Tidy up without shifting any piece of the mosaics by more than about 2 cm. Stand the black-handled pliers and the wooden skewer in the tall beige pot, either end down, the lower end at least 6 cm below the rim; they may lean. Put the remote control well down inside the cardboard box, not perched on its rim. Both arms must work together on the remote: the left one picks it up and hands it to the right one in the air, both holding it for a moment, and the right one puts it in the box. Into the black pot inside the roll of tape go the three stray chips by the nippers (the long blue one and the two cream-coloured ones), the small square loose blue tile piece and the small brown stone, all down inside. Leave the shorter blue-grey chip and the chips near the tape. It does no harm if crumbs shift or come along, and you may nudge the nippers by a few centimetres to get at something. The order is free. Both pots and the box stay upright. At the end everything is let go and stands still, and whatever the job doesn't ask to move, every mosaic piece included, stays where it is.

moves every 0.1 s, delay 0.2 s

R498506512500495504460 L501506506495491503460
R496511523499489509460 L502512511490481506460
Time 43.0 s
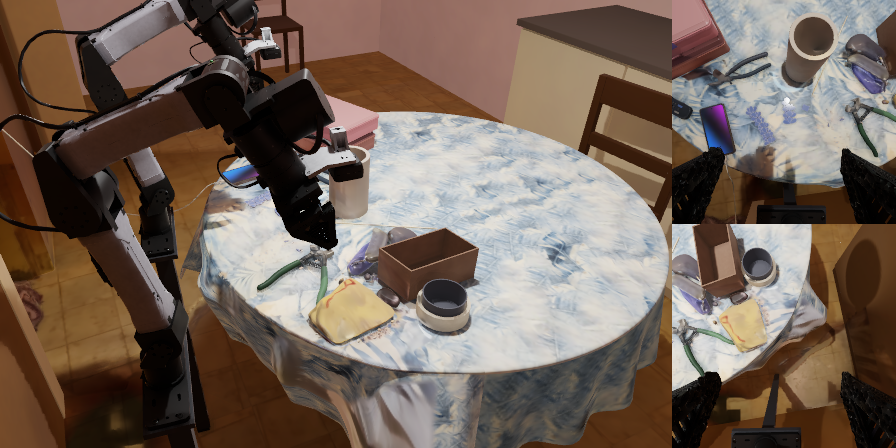C535 R498614414546588512528499404084 L459616546545589512530498405085

R494519545498480514460 L508522522484470510480
R492524560497474518478 L510526532481461513500
R489524572496469517488 L512530540480454514500
R486523576495467516500 L512532542480450514500
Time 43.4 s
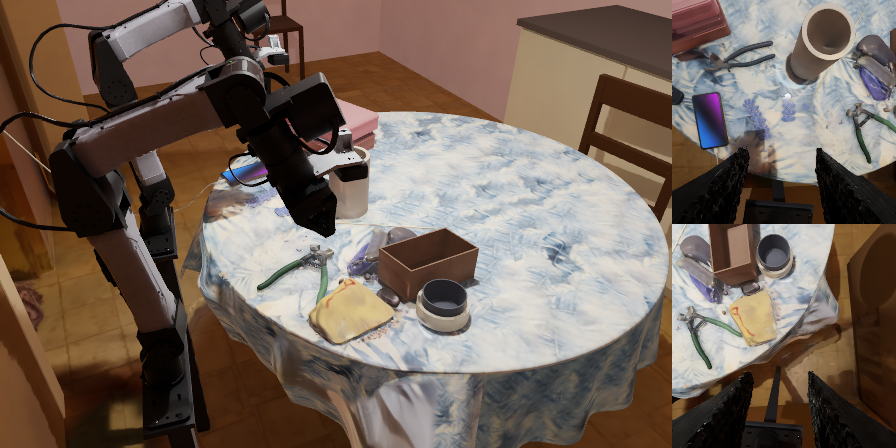C535 R498621426533593517543501410034 L463623551534593509549490413055

R484524578494467514500 L511535543482447514500
R484525578494468512500 L511535544484445513500
R483526577494470510500 L511536544486444511500
R484527576494472507500 L510537544488442510500
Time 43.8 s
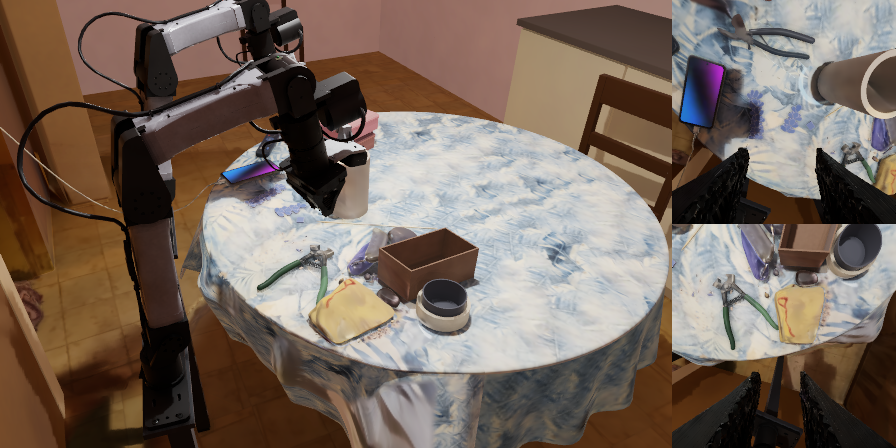C535 R496632457510598519575505434033 L472638569516599504588488454055

R483527576495474505500 L510539543490441509500
R483528576496475502500 L509541543492440509500
R484529576498476499500 L510544543494442507500
R485531577500477497500 L509546542495443506500
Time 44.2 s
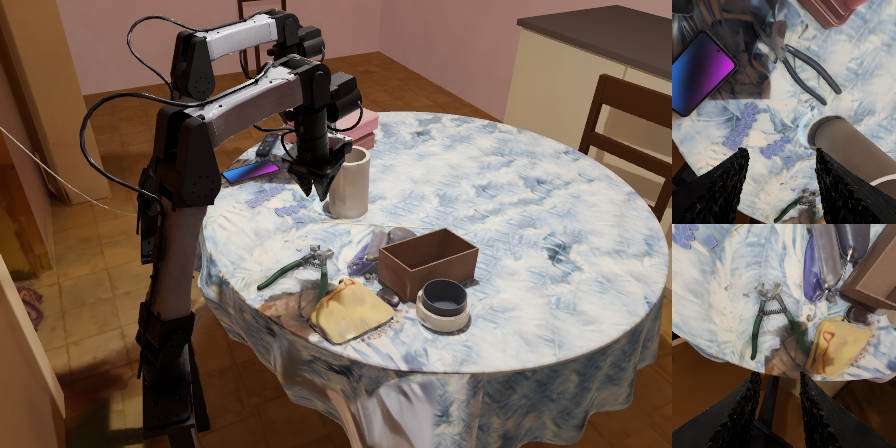C535 R490642484500599515591506458033 L480652584508600502599492508055

R486533578502479494500 L509547540497450503500
R488534581505481492500 L510547539499457501500
R490537581508483491500 L506547528500469501500
R494538583510485490500 L504546520501479501500
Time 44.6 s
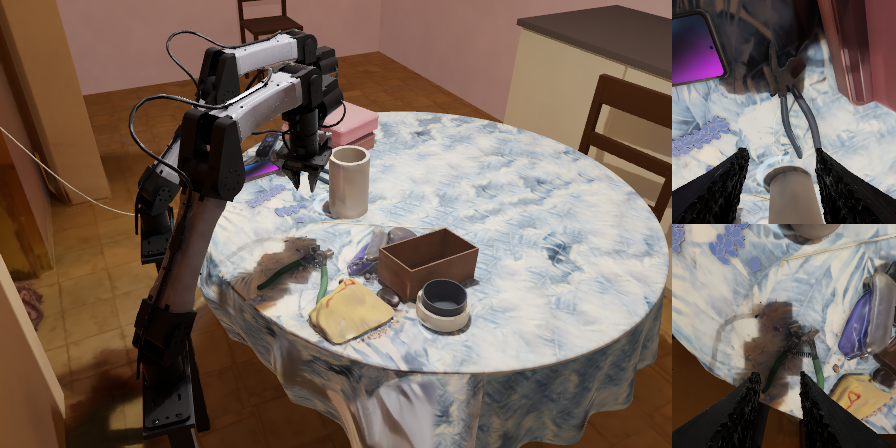C535 R484653506499599516597505477033 L484667594503600500588497547055

R499543574511488491500 L496542508499487503500
R504546566511491492500 L491540501498492504500
R505548541507494495500 L491527501498494504500
R506546526504496496500 L493513503500496502500
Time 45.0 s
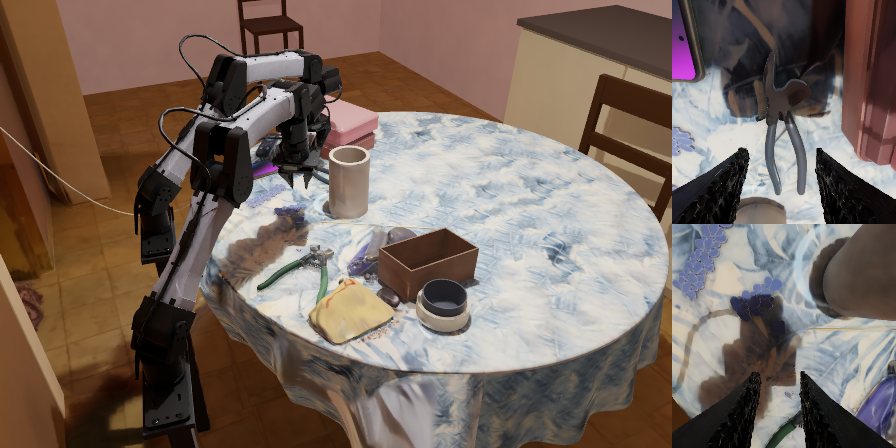C535 R480667529502597525600501491033 L484680596501600499580499559055

R503541510501498498500 L496502506501496501500
R500540502498498499500 L494502504501497502500
R499528500 L493501503500497502500
R500514503 L492501502500497502500
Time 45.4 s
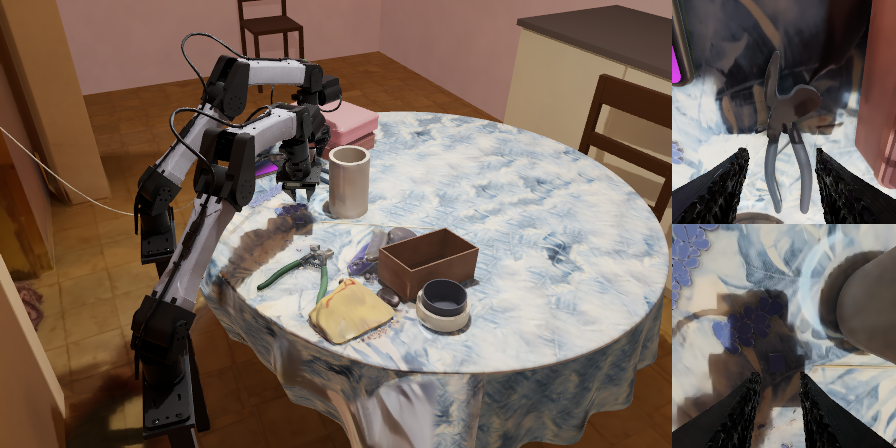C535 R481681533502596526600500492033 L485683596502600500580499560055

R500506504 L493501501499497502500
R499506502 L494501501499498502500
R499506501 L496499500
R498506500 L498499499
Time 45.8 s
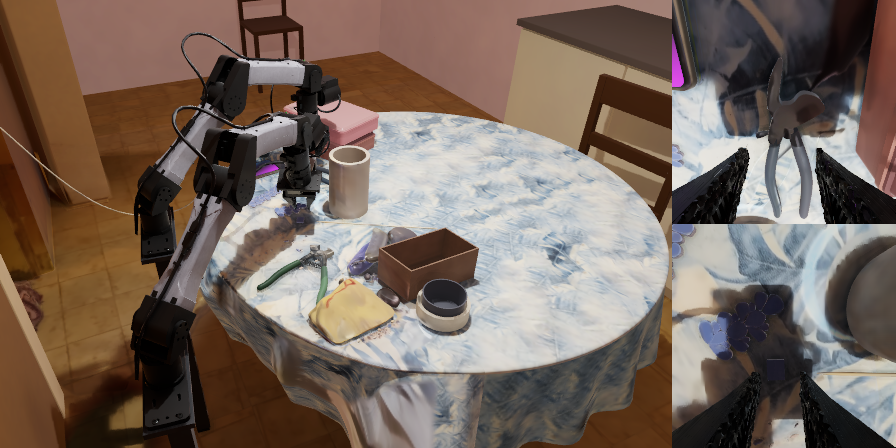C535 R481683534502596527600500492033 L483684597500600500578500562055

R498506500 L499499498
R498506499 L499499498
R500506499 L499499498
R501506498 L499499498
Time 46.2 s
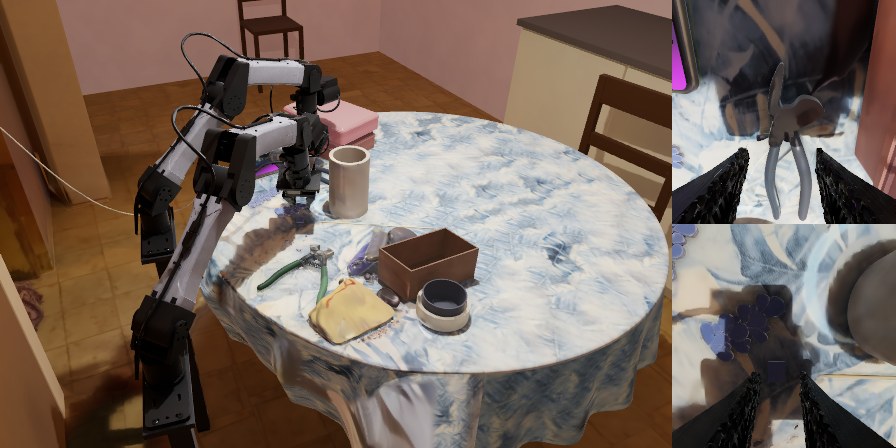C535 R481683534503596527600499494033 L483684598500600500578500563055

R501505498
R501504499
R501502499
hold
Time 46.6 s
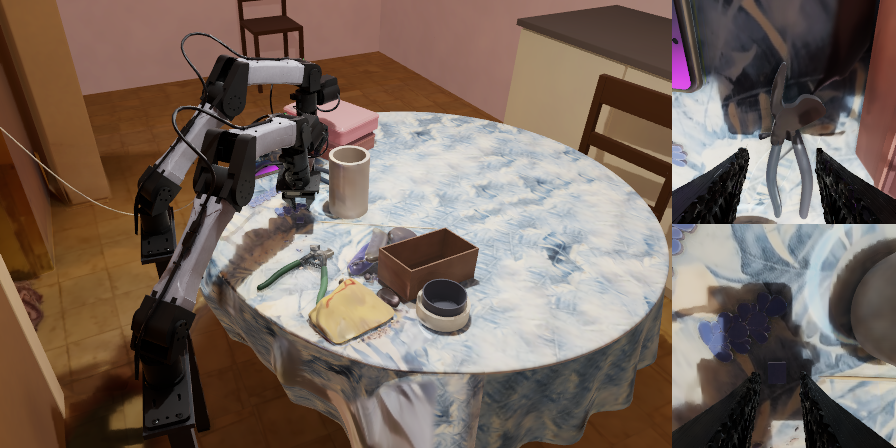C535 R481684534503596526600499494033 L483683597500600500578500563055

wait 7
R498505498499498500500 L502510502501500499500
R497510497497496500500 L504518504
R497513496497496501500 L503523503
R497515496496497501500 L502526502
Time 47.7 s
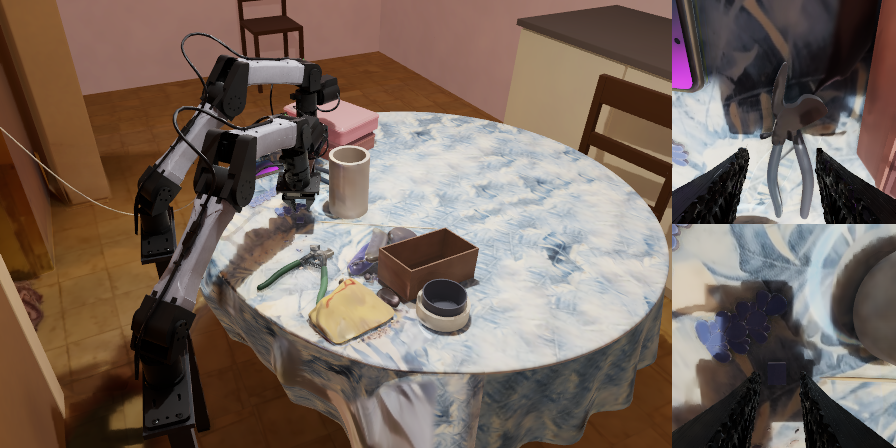C535 R480685533503597526600499495033 L483684597500600499578501563055

R497514496497498501500 L501523502
R497512496497499501500 L502517503501500499500
R497509497 L504511505
R498508498 L504508504
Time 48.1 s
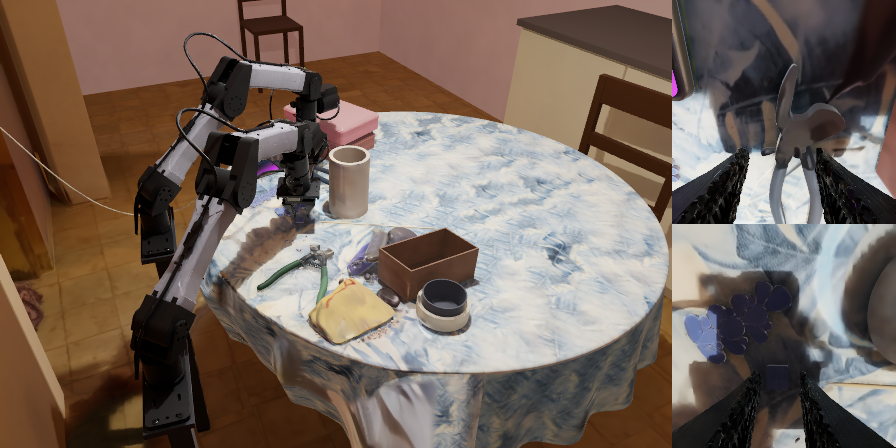C535 R480689532501597523600499497033 L482690596498600498578503562055

R498509498 L504506504
R498510497498500501500 L504504505
R498509498 L504504505502500498500
R498508499 L504504504
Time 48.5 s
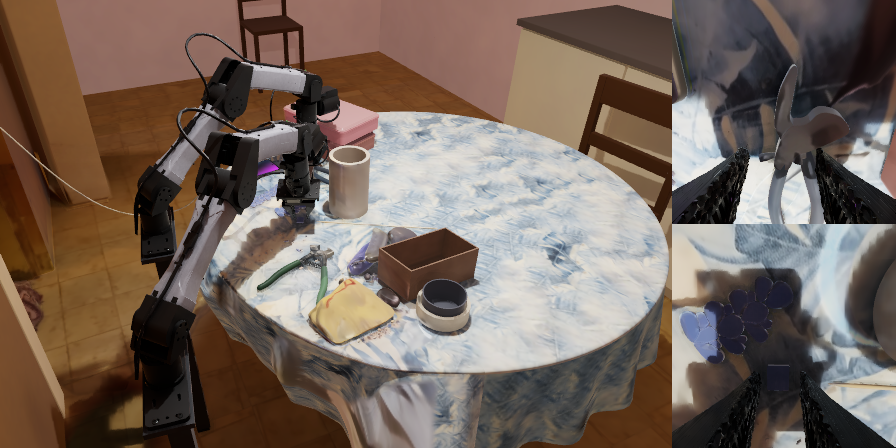C535 R480690532501597522600499497033 L482691596498600497578503562055

R498506499 L503504504502500498460
R498504499 L501503502501500499460
R499503499 L499503500500500500465
R499503499 L497503498499500501473
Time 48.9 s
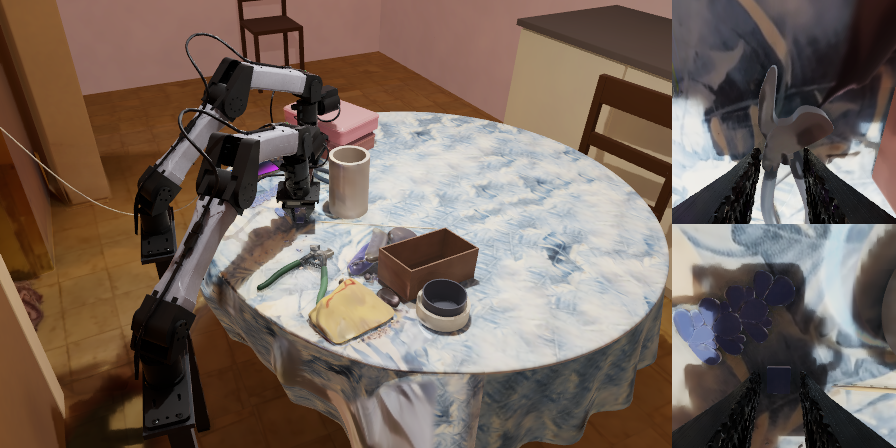C535 R480691532501598521600500497033 L483691598500600500578500562028

R499503500 L497503498499500501473
R499502500 L497503498499500501473
R499502500 L497502498
R499502500 L497503498
R499502500499499500467 L497503498
R499502500499500500467 L497502498
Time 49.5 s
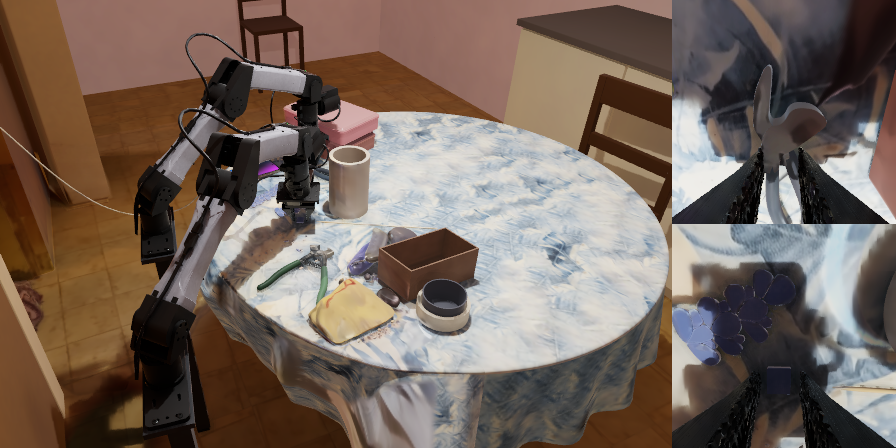C535 R480691532501598521600500497025 L483691598500600500578500562028

R500502499499500500484 L497502498
R500502499499500500484 L497503498
R500502499499500500484 L497503498
L497503498
L497503498
L494492494497499502490
L491481489495499503490
L495460490495496498490
L499439490495493493490
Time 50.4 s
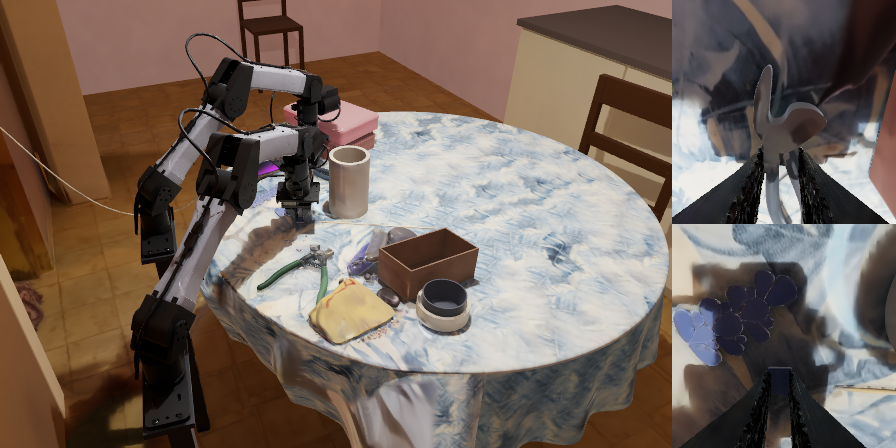C535 R480691532500598521600500498016 L483691598500600500578500562028

R498491493496499500490 L504413496499492482490
R497481487494499501490 L507392497502492473490
R499467479491497499490 L509378491508500468490
R499454472490495497490 L511373484514509466490
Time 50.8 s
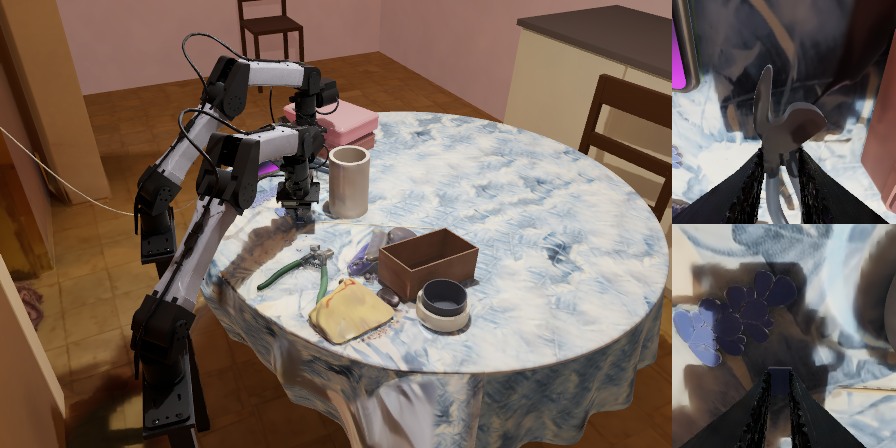C535 R480691531501598520600500498016 L483680598506600498574497567028

R505446456488496496490 L519388475520521468490
R509443440485497496490 L529403473525531470490
R521436429487504497490 L535417473531537473490
R534429424491510497490 L541421470535541475490
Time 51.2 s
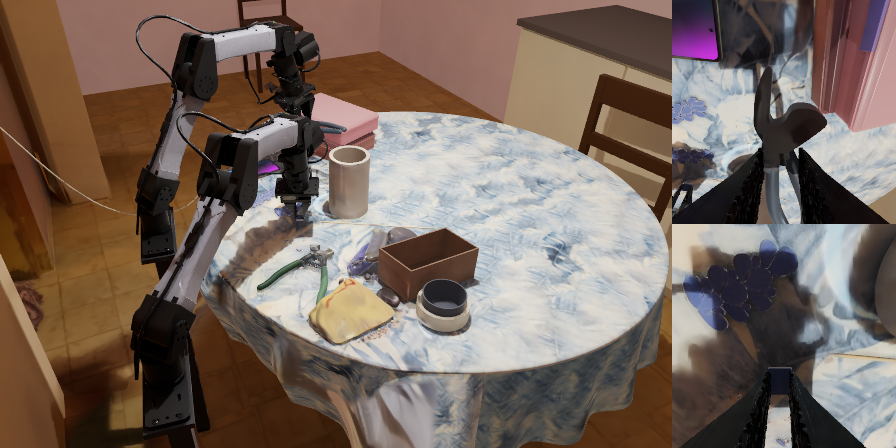C535 R480685523502600507600498502016 L482650594529595510576471558028

R549433422495519498490 L541420470539541476490
R555443423497524498490 L540415472543541475490
R556454426499530499490 L537412472546540475490
R554461429501533499490 L535411473549538475490
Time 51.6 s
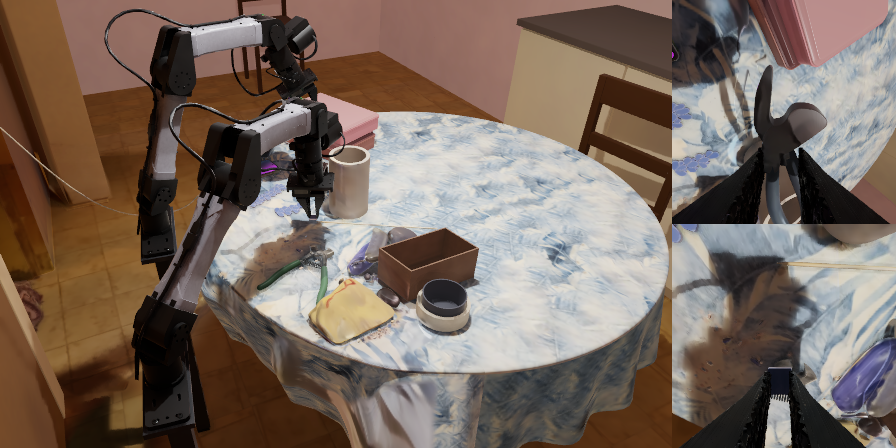C535 R495671504505600501599495487016 L490640583546587518586451516028

R554463433504536498490 L534411473551536475490
R556462435507538495490 L533410473553534475490
R558460439510540492490 L532409472554531474490
R561458443513541490490 L530405471556529473490
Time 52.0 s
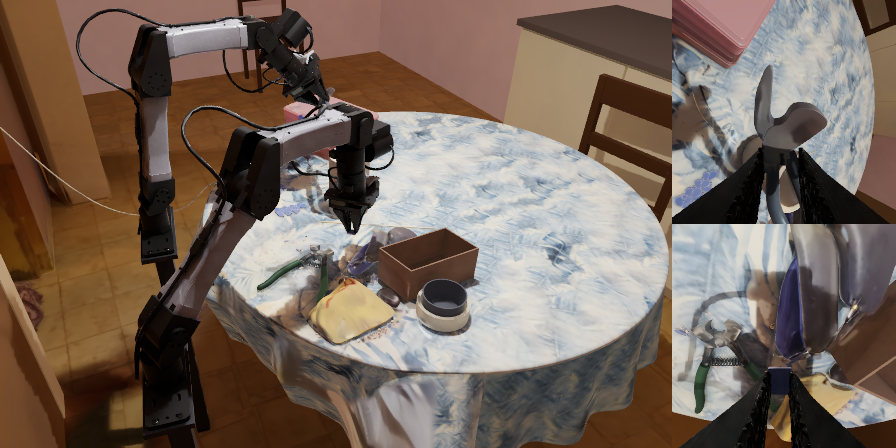C535 R516669482504600498588496453016 L497629573564573525576445466028

R567461448515540486490 L528403469557527471490
R572464452517539483490 L525399468558525469490
R570481457516536484490 L522401466557521468490
R568495462515532486490 L519402463555519467490
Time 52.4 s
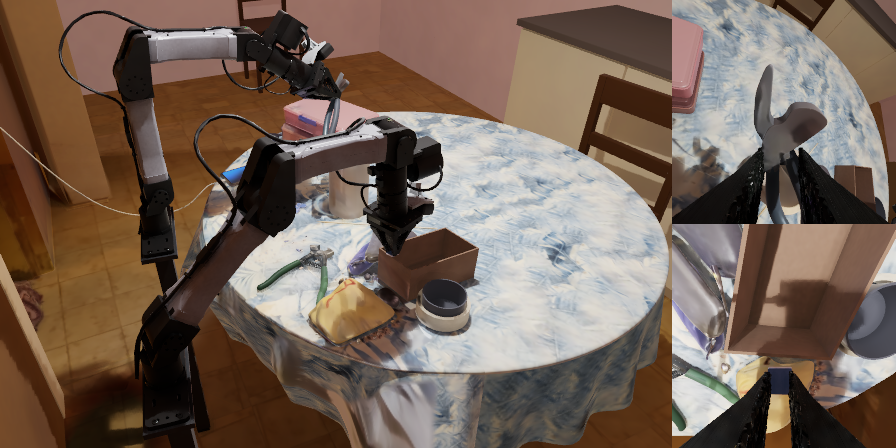C535 R540665459513599502558494419016 L506620561581551528549464421028

R554512477513523490490 L515407465548515467490
R543525490510516493490 L511410469543511467490
R529525501508509495490 L506418476534508468490
R520522508507505496490 L502426481528505469490
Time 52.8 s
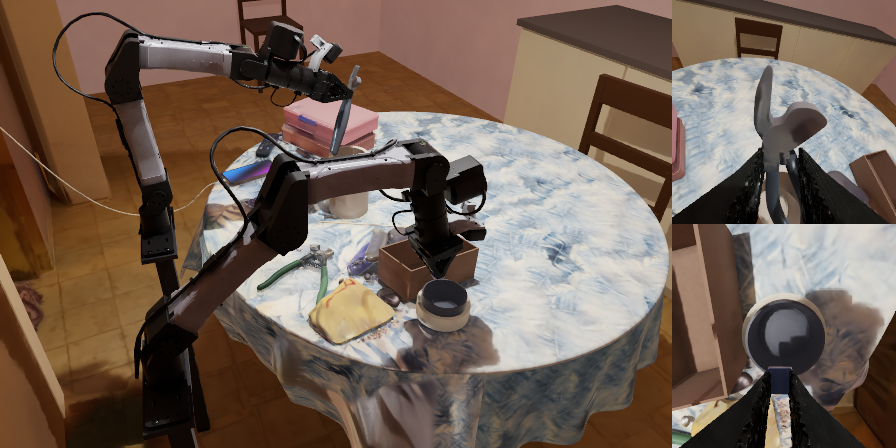C535 R555670448522597504537496407016 L513616551591534525530489405028

R513521509506503497490 L498442487520503473490
R509520508506503498490 L496455492515502475490
R505519506505502499490 L494463494511502478490
R502516505504502500490 L494466494509502480490
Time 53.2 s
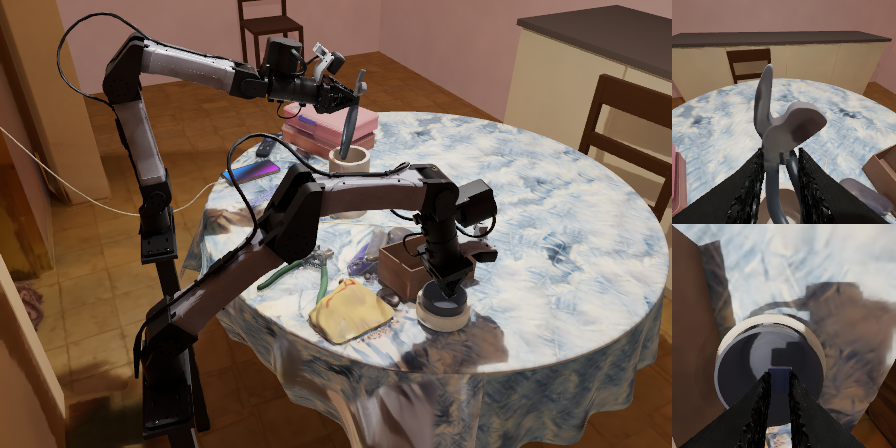C535 R558681448523597505534497406016 L514621548594525525525503403028

R502508504504502499490 L496454494508502480490
R503501505504502499490 L498443494508502479490
R503496505504502498490 L499438495507502479490
R504493505504501498490 L499439494507502480490
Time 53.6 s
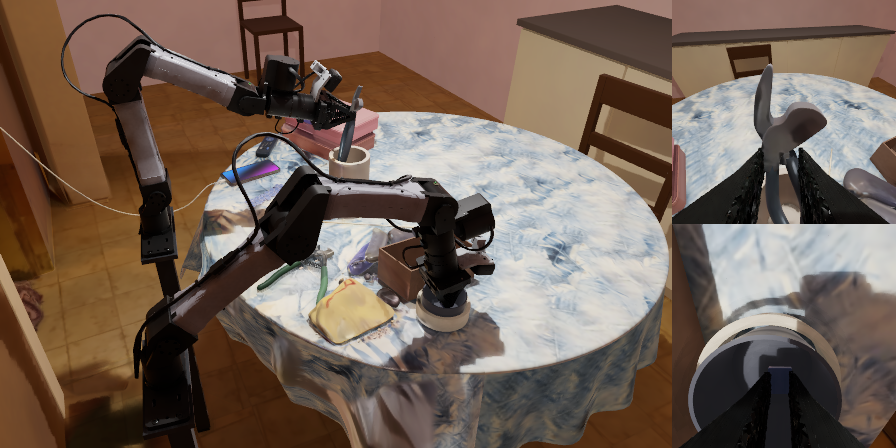C535 R558685448521598505533497406016 L513626547594525525525504403028

R503493505504501498490 L499441494507502481490
R502493504504501499490 L499442494507502481490
R502494504504501499490 L498443496506501481490
R501494503503501499490 L498448496505501483490
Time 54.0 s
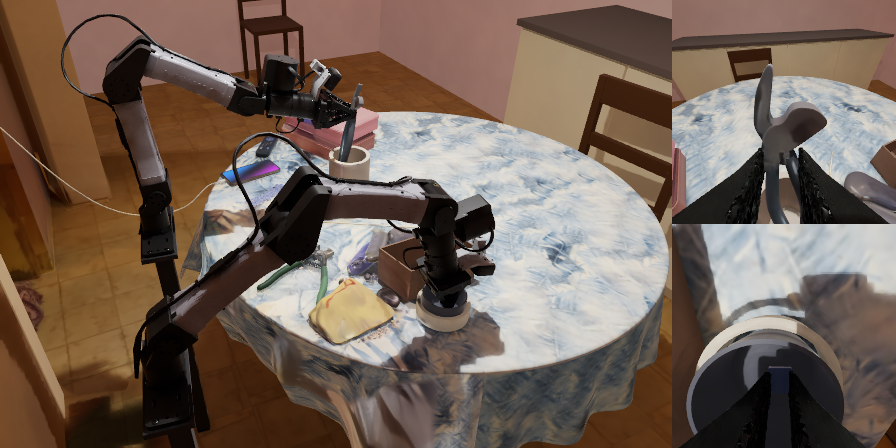C535 R558685449522597506533498406016 L513625547594522525525505403028

R502494501 L499458497504501486490
R501494500 L501472499503501490490
R501495499 L503484500502500494490
R500495500 L503491500
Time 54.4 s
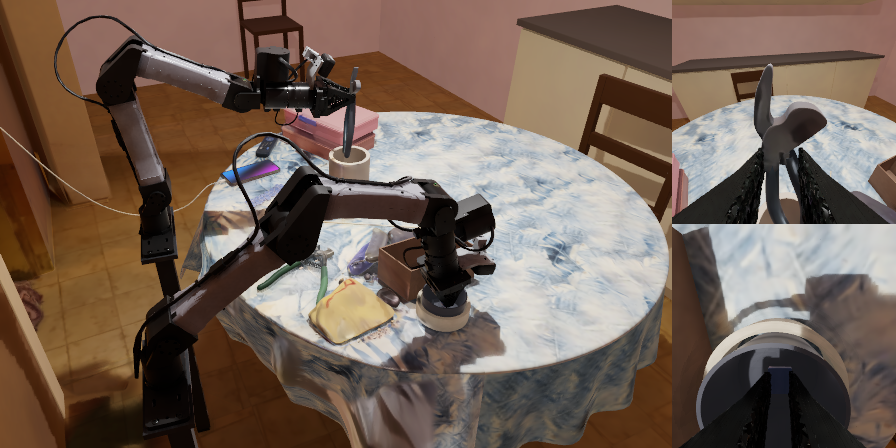C535 R558685450522597508533500405016 L513613546596508526525506403028

R500495500 L502495500
R500495500 L502500501
R501494499 L502504501
R501494500 L501505501
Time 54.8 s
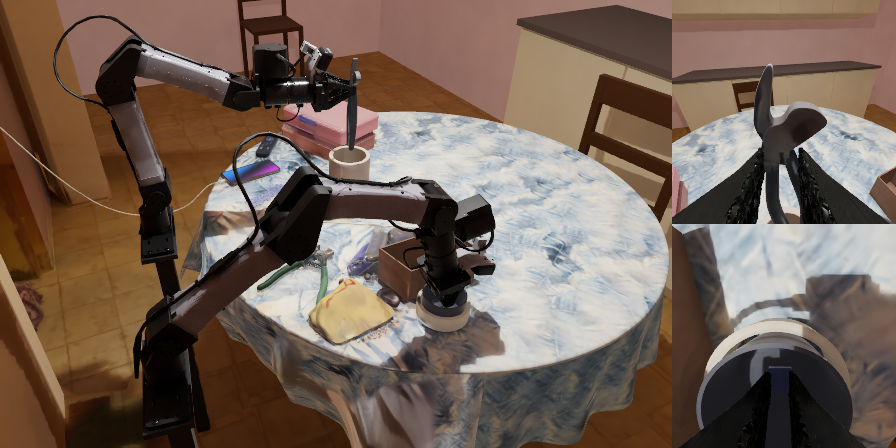C535 R558685450522597508533501405016 L513610546597505525525506403028

R501494500 L501505501
R501494500 L501505501
R501494500 L501505501
R501495500 L501505500
R501495500 L501505500
R501495500 L501505500
R501496500 L501505501
R500497500 L501504501
L501504500
